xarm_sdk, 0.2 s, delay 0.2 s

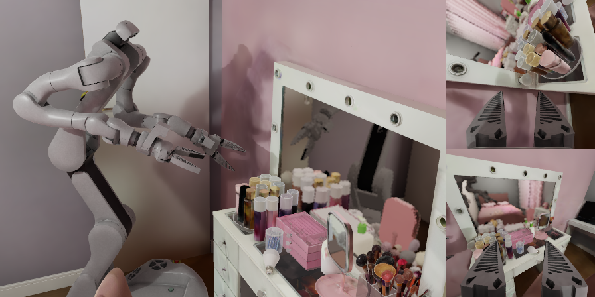R 341 -244 370, 93 4 -37, 3 -100 -3, 119. L 455 167 227, 85 8 -53, -47 -34 -81, 92. Camera 591 -1830 1013, -10 93 -34, 99 10 0
right.set_servo_cartesian([341.5, -244.1, 369.8, -176.0, -68.5, -2.0])
right.set_gripper_position(843)
left.set_servo_cartesian([455.0, 166.8, 227.2, -123.0, -14.7, -75.2])
left.set_gripper_position(653)

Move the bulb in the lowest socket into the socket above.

right.set_gripper_position(841)
left.set_servo_cartesian([487.2, 150.5, 190.3, -122.2, 2.2, -81.6])
left.set_gripper_position(595)
